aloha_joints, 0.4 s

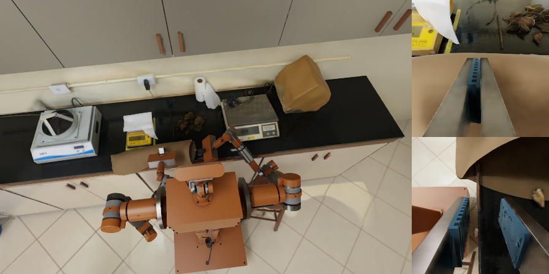R joints 132 -86 -123 -88 53 96 -42, 382 -4 51, 1 55 -83, 100 -2 0, 25. L joints -78 -95 144 -132 52 84 -34, 433 223 104, 82 2 -57, 2 -100 -1, 0. Camera -200 -9 1369, 48 -3 -88, -11 -99 -2
[-1.353, -1.657, 2.521, -2.300, 0.913, 1.459, -0.600, 0.00, 2.304, -1.502, -2.142, -1.532, 0.931, 1.683, -0.731, 0.29]

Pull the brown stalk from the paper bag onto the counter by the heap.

[-1.344, -1.651, 2.512, -2.283, 0.912, 1.435, -0.618, 0.00, 2.398, -1.586, -2.234, -1.473, 0.836, 1.797, -0.664, 0.27]
